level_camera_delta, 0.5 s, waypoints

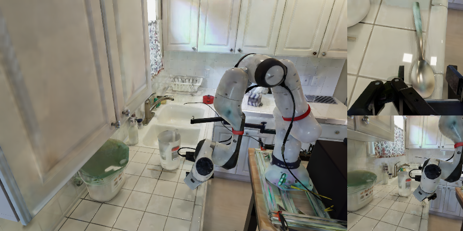R 136 805 873, 4 76 64, 100 0 -6, 62. Camera 856, 0 44 90, 100 0 0

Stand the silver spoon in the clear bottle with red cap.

R502523505500499500499
